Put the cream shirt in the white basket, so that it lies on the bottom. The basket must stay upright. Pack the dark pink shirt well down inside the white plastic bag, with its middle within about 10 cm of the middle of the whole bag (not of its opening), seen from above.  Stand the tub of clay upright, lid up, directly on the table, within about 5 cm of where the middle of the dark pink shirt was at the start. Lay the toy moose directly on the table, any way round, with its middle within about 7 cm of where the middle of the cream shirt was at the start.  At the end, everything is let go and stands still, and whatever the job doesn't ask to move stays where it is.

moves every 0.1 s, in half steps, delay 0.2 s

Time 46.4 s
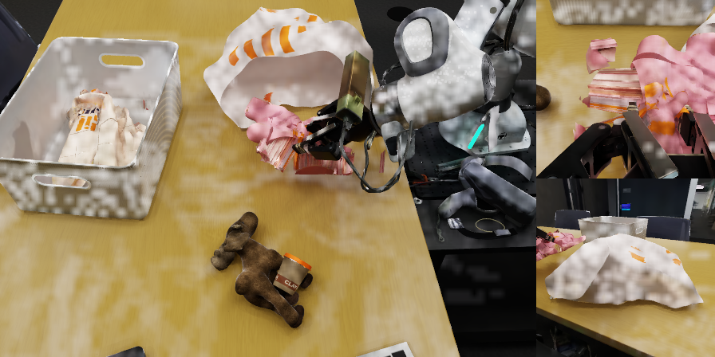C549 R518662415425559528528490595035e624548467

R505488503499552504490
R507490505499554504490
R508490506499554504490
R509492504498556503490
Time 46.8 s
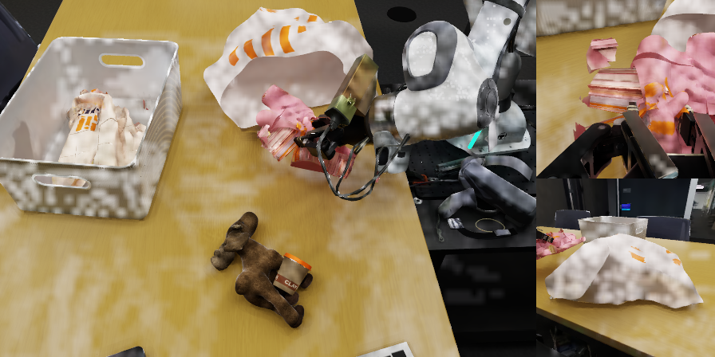C549 R520662418433557547552490585035e619550463

R510492502499556502490
R512490501499552502490
R512490501499550502490
R509490497499540502490
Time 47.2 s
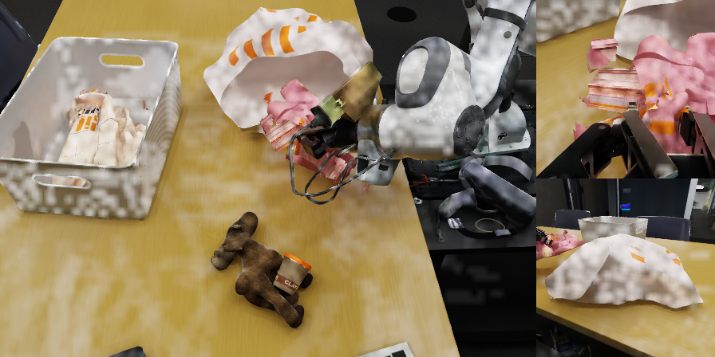C549 R522663421446556563572492569035e611552459

R512488496497540501490
R514488497497542501490
R514484497497538501490
R507484493498526499490
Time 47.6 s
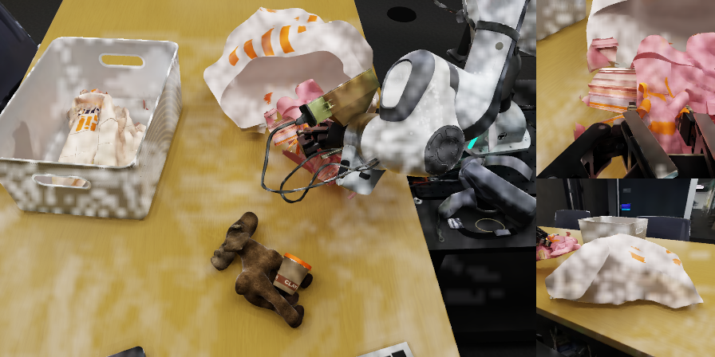C549 R524664423459555573584493553035e604555455

R504482491498516499490
R504480491499510497490
R504478491498508499490
R506478492498508499490
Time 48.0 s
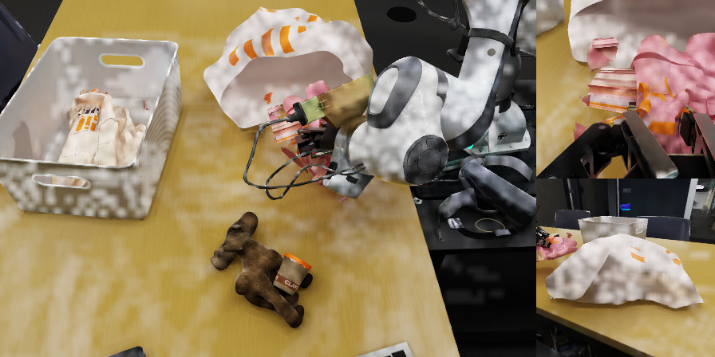C549 R524665423465555576589494546035e601557453

R504480491
R502486494
R501492498
hold
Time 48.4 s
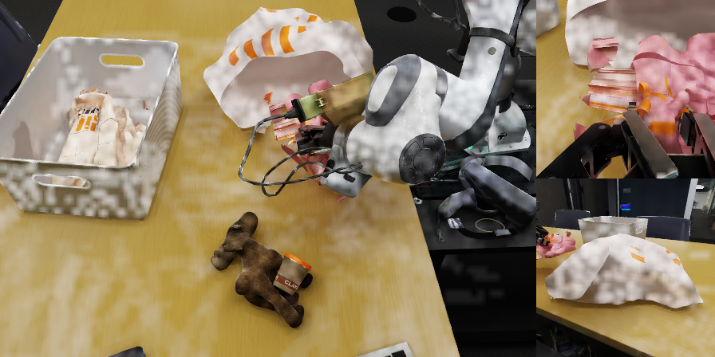C549 R525662422467555577590494542035e601557453

hold
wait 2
R494504530
R486508559
R480512586503500499490
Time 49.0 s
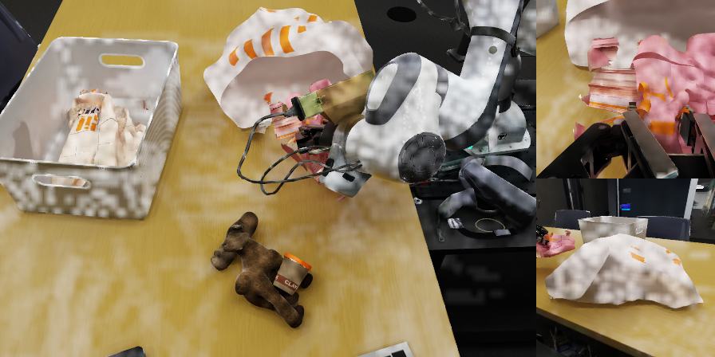C549 R525662422468555577591494542035e601557454

R479510576
R475508582
R473508584498494503490
R471508594499494504490
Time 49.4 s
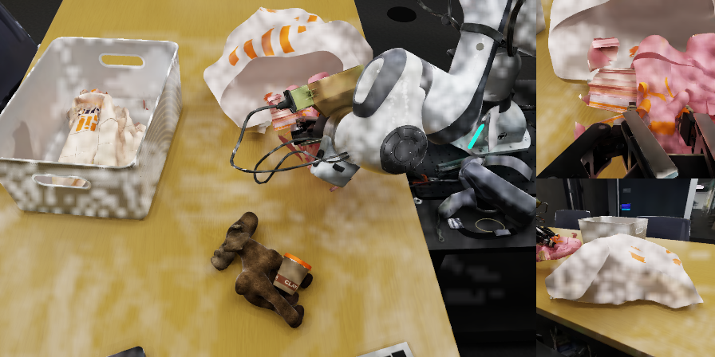C549 R523664432472554579592491538035e601556456

R475504578499494504490
R476502581499494504490
R475502582499492504490
R472502593499492504490
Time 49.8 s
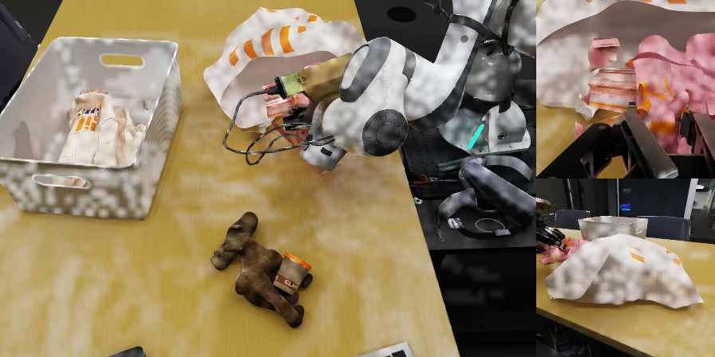C549 R520666443473554580593492537035e602555459

R479500576498492503490
R480500578499492502490
R479500583501490503490
R477500593501490503490
